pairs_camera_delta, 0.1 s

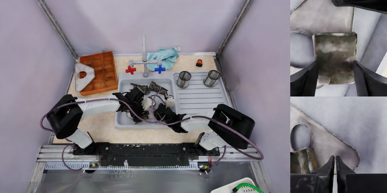R 63 100 886, -32 -34 89, 88 23 41, 5. L -33 118 866, 49 36 79, 32 77 -55, 56. Camera 855, -3 -49 -87

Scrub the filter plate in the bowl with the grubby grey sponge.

R: position x=+19 y=+22 z=+9 rotation rx=-2.1 ry=+2.5 rz=-1.7 grip=+1 | L: position x=+6 y=-48 z=+15 rotation rx=+2.6 ry=+2.7 rz=-2.7 grip=-11
